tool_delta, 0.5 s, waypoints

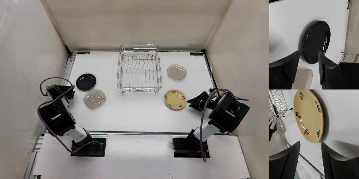R 361 891 418, -59 55 59, 50 82 -27, 41. L -442 880 522, -21 57 79, 20 -77 61, 39. Camera 952, -1 86 51, 100 1 0

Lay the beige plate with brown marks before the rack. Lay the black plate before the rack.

R518494498500506490499 L481495511501491502501
